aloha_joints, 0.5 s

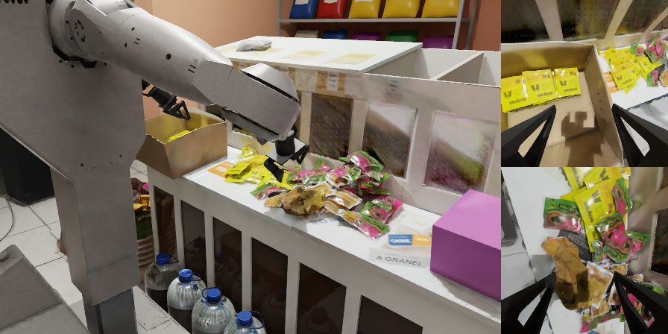R joints -9 -76 35 118 -1 -31 37, 484 -326 115, 44 20 -88, 90 -11 43, 90. L joints -6 48 -13 -134 82 54 -42, 459 199 201, 63 -28 -73, -29 -95 11, 89. Camera -385 -1064 534, 65 68 -34, 72 -69 0
[-0.107, 0.836, -0.223, -2.343, 1.434, 0.936, -0.736, 0.99, -0.154, -1.332, 0.610, 2.063, -0.012, -0.549, 0.644, 1.00]

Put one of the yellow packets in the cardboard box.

[0.240, 0.825, -0.533, -2.297, 1.745, 0.944, -0.997, 0.99, -0.152, -1.192, 0.559, 2.070, -0.140, -0.800, 0.578, 1.00]
